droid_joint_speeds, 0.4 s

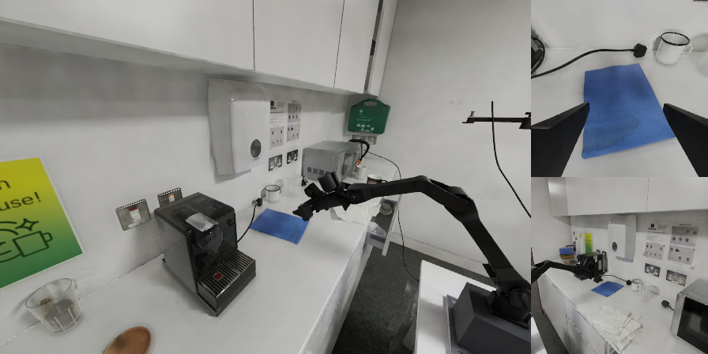R joints 7 130 105 -8 6 3, 636 60 129, 84 0 -54, 0 -100 1, 86. Camera 306 702 546, 59 -72 -36, -77 -63 0

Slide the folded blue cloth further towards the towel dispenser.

[0.00, 0.05, 0.06, -0.05, -0.01, 0.04, 0.00]
